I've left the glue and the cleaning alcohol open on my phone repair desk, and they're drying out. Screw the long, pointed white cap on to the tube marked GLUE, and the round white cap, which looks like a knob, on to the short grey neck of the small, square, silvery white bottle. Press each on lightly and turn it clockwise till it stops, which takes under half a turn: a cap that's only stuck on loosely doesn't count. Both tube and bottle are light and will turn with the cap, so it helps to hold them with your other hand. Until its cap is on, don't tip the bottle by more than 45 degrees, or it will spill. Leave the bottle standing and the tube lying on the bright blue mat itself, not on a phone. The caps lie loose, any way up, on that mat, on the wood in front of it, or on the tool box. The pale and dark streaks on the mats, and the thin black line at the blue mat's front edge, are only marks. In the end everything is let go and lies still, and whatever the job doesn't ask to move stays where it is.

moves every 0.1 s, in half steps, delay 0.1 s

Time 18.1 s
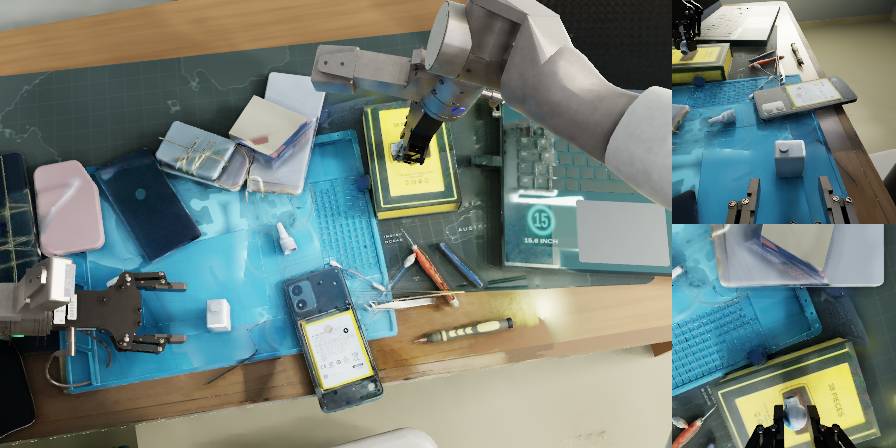C571 R519728356482598505524500597021e583636298 L453732304593536506506500400055e381682223

R501500486500518502490
R499500488500516502490
R499500490500510502490
R501502492500508502490
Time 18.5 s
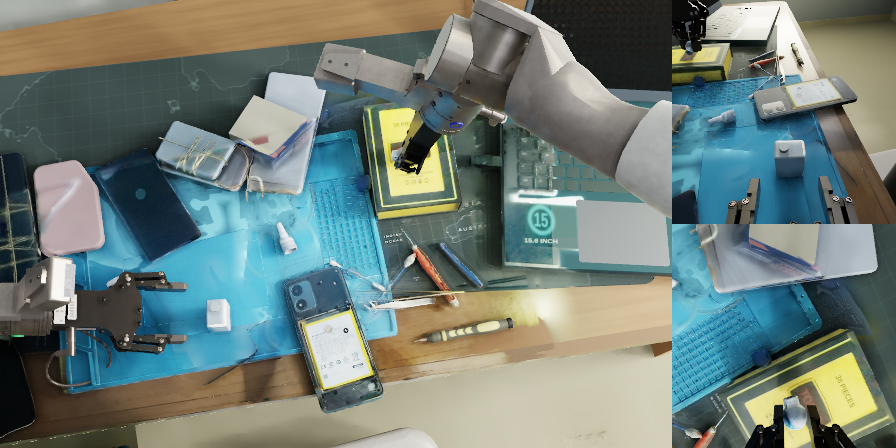C571 R519728354482598507535500594021e586638297 L453732304593536506506500400055e381682223

R503502492500510500490e504496496
R503502492500512500490e504494496
R504500494500510500490
R503500492500508502490
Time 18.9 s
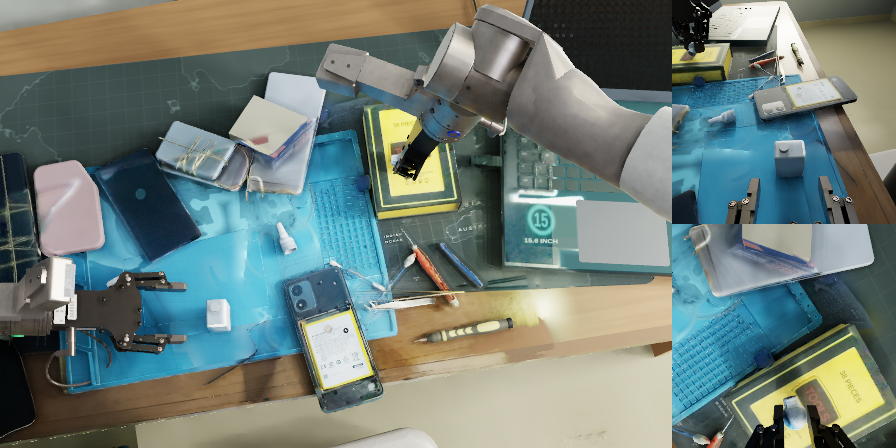C571 R519729352482598508542500591021e587638297 L453732304593536506506500400055e381682223

R501502494500510502490
R501502494500508500490
R500504496e496486500
R500504496e494480501
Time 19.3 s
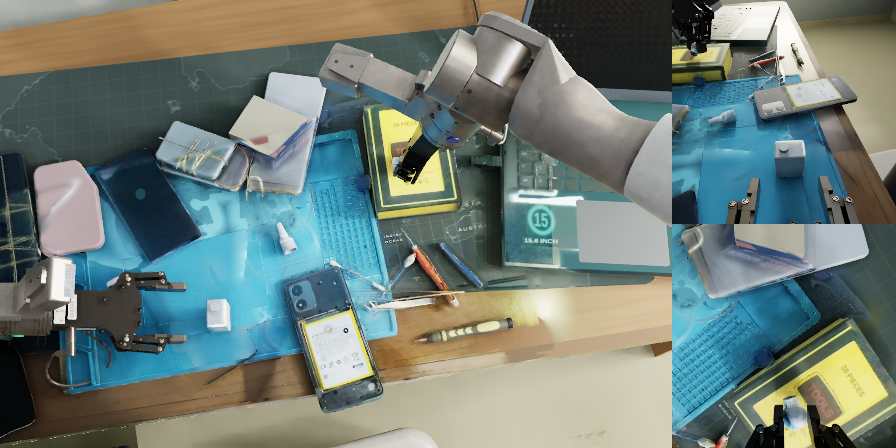C571 R519729351482598509547500588021e589639296 L453732304593536506506500400055e381682223

R504504500500502500490
R500504500
R500504500
R500506500e492486501
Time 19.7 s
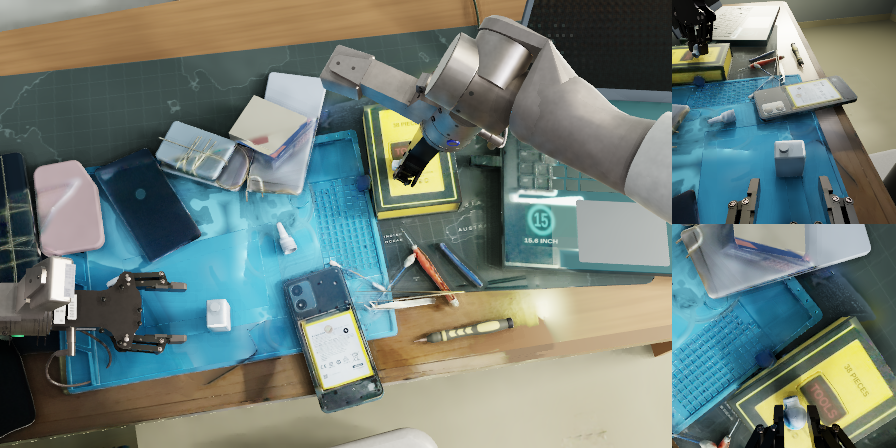C571 R519730351482598509548501588021e588637296 L453732304593536506506500400055e381682223

R500506500e490482503
R504502504
R504500504
R504500502
